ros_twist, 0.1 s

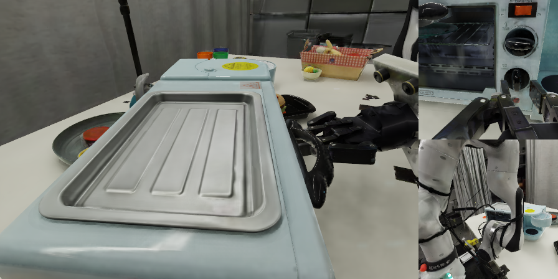R 442 84 103, 85 49 -17, 50 -87 -1, 31. Camera 402 455 315, 42 -76 -49, -88 -46 -4

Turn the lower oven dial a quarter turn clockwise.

twist: {linear: {x: 0.041, y: 0.024, z: -0.006}, angular: {x: -0.01, y: 0.02, z: 0.01}}
gripper: {position: 0.030}
